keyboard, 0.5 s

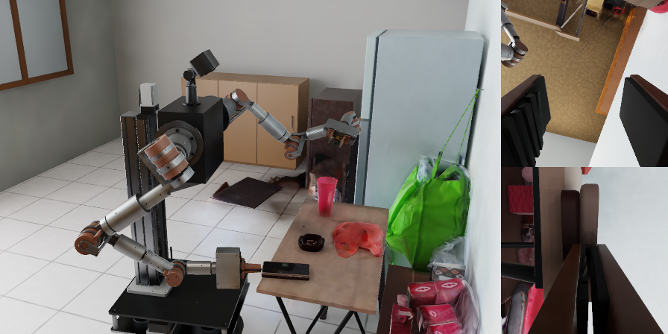R 24 925 1486, 100 0 -3, 0 -100 1, 2. L 358 599 1951, -37 18 -91, 91 28 -32, 40. Base. Head 0 54. Camera 941, 0 34 94, 100 0 0

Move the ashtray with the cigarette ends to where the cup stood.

R> a12 r44
